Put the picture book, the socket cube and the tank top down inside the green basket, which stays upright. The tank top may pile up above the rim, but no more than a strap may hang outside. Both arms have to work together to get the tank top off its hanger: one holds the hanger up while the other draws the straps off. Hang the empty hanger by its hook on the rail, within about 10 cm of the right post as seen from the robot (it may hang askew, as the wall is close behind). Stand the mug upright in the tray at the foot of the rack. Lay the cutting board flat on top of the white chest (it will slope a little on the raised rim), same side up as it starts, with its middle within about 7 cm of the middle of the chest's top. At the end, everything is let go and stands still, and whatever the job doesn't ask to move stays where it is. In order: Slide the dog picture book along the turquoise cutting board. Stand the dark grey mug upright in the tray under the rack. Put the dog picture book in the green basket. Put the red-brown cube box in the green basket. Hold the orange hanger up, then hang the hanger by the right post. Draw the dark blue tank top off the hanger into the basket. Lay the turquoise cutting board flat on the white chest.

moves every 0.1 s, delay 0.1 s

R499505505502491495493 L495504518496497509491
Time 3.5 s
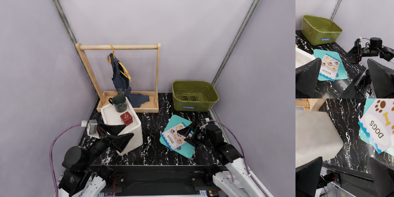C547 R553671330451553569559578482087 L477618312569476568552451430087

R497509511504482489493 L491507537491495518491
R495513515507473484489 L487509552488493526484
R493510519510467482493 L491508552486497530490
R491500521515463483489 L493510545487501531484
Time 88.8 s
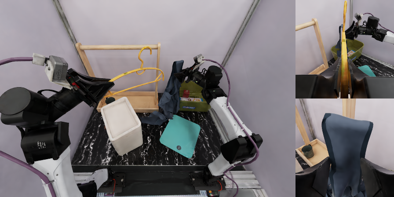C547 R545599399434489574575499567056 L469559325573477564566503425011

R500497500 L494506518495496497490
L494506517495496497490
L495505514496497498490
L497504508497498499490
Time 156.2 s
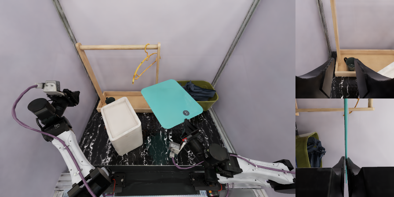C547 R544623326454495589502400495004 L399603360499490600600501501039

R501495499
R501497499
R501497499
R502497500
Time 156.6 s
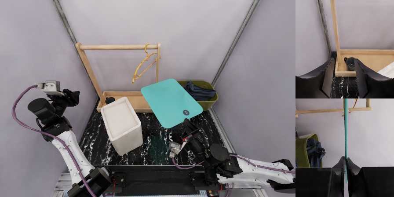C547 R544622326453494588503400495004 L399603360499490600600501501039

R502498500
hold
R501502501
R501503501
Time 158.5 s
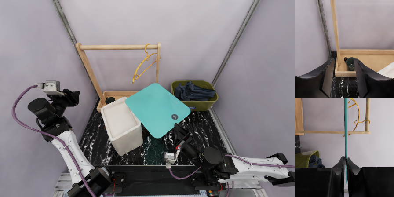C547 R528625319435498576496400494004 L399603360499490600600501501039

R456490483504490502496
R457485483504491504496
R459481484504492505496
R459478483504492507496
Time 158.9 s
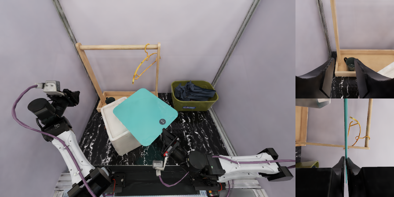C547 R512629314429502570490401492004 L399603360499490600600501501039

R459479484504492506496
R460481484504492506496
R458486489504493505496
R457490494504494505496
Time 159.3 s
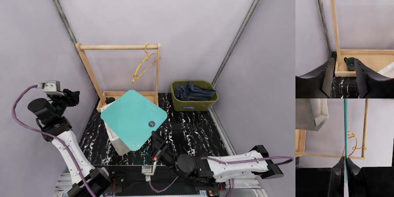C547 R499628310425501566490401490004 L399603360499490600600501501039

R469489497503496506496
R474494508503498506496
R478496519502501507496
R485491518502502507496
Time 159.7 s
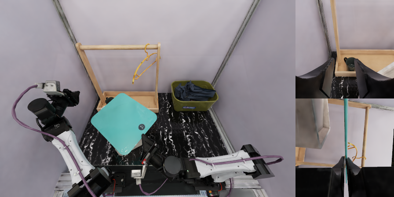C547 R489632310422502563489401489004 L399603360499490600600501501039

R483495523502503507496
R481497523502503507496
R484492519502502508496
R485498520501502507496
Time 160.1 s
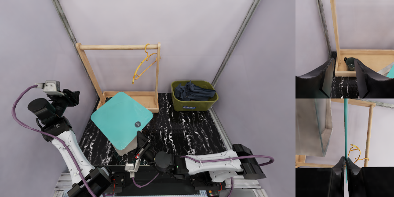C547 R482637317426502567487401490004 L399603360499490600600501501039

R487501518501502506496
R491505513500502506496
R494509509499501505496
R499506504499500505496
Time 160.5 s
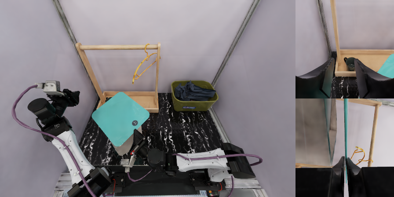C547 R479643321428505569484402490004 L399603360499490600600501501039

R502504502499500506496
R503507502499500505496
R503512502498500503496
R503515502
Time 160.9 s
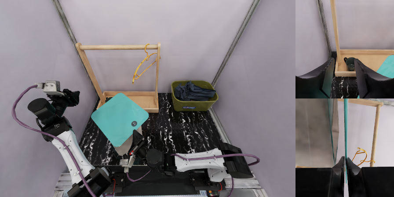C547 R478644321427504568487401492004 L399603360499490600600501501039

R503514502
R504513502499501501496
R504512502
R504511502
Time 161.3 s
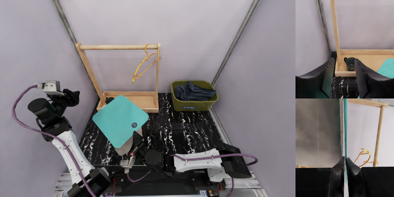C547 R478648321427506568485401493004 L399603360499490600600501501039

R505509502
R505507503
R505506503
R505505503
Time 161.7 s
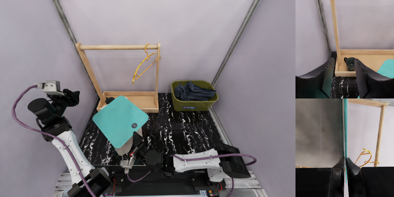C547 R478649321427506568486401493004 L399603360499490600600501501039

R505505502
R505506502
R504505502
R503503502
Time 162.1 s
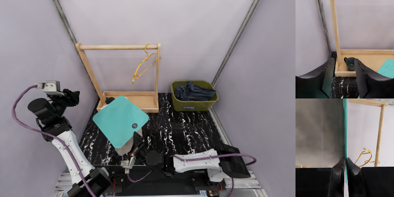C547 R478649321427505568487401493004 L399603360499490600600501501039

R502503502
R501503502
R501503502
R501503502
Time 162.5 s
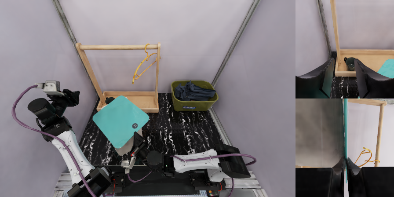C547 R479649321427504569488401493004 L399603360499490600600501501039

R501503502
R501503501
R501503501
R501503501
R501503501
R501503501
R501503501
R501503501
R501502501
R501502501
R501502501
R501502501
R501502501
R501502501
R501502501499500499540
R500502500499500499540
R500502499499500499540
R497501495499498499515
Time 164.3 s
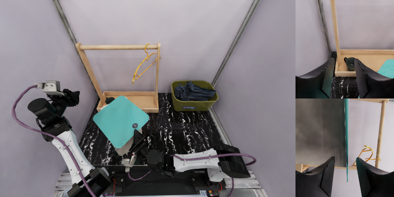C547 R480650323429504571488401494044 L399603360499490600600501501039

R496501494500497499511
R496500495500497499505
R497499496
R497499496
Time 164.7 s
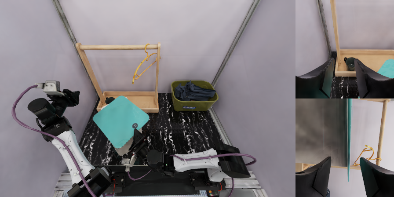C547 R480650323429505571487401494054 L399603360499490600600501501039

R497498496
R506497489
R514497481
R521496476
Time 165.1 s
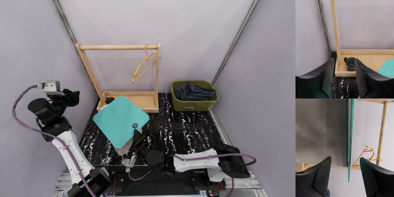C547 R481652320428506569486401494054 L399603360499490600600501501039

R522493477
R522492484500502502500
R517495492500504501500
R515499495500504500500
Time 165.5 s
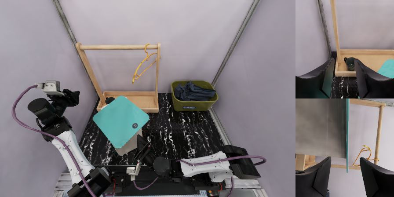C547 R486650313426505567487401493054 L399603360499490600600501501039

R513499495500504500500
R514500495500503500500
R513498494499503501500
R513497495499503501500
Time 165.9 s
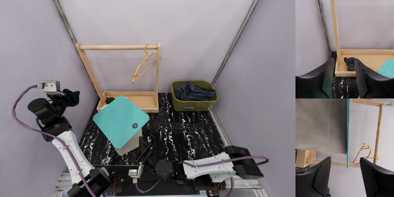C547 R488650311426506567486401493054 L399603360499490600600501501039

R512498495499503501500
R512499495500503501500
R510500498500503501500
R508500500500503501500
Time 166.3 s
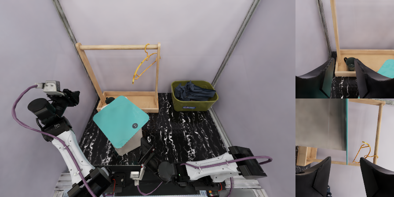C547 R490650309426506567486401494054 L399603360499490600600501501039

R506498501500503501500
R506497501500503501500
R505497501500503501500
R505497501
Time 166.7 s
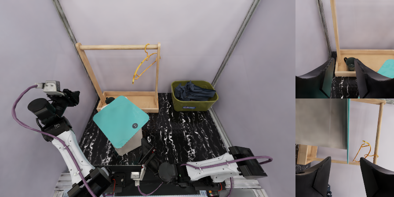C547 R491650309427506568486401494054 L399603360499490600600501501039

R503499501
hold
hold
hold
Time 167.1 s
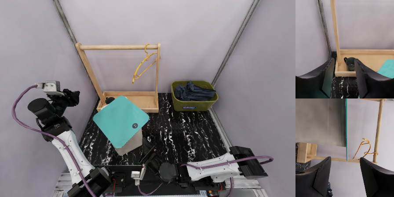C547 R492649310428505570487401494054 L399603360499490600600501501039

hold
hold
hold
hold
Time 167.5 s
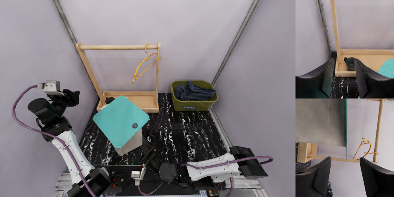C547 R492649310428505570487401494054 L399603360499490600600501501039

hold
hold
hold
hold
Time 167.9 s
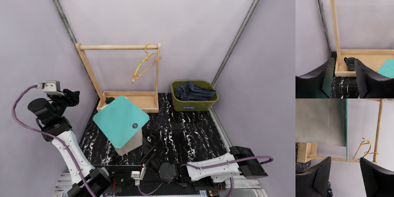C547 R492649310428505570487401494054 L399603360499490600600501501039

hold
hold
hold
hold
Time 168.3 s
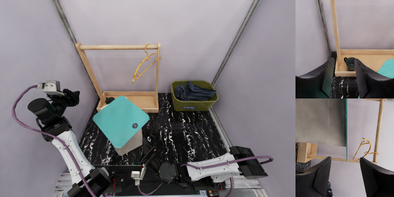C547 R492649310428505570487401494054 L399603360499490600600501501039

done
